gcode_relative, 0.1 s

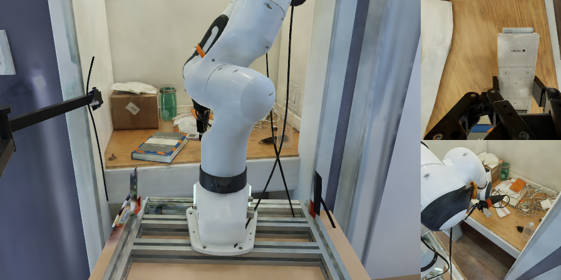R 469 73 68, -3 0 -100, -99 14 3, 44. Camera -694 19 506, 93 2 -36, 2 -100 0

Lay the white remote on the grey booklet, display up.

G91 G1 X1.0 Y11.6 Z0.1 A0.0 B-0.1 C-6.1 S4.4
